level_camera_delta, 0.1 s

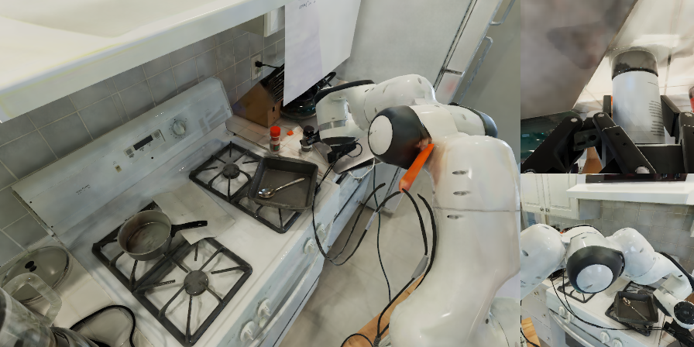R 186 732 926, -45 67 59, -80 0 -61, 46. Camera 786, -1 71 71, 100 1 0

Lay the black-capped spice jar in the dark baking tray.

R500497498500500500460
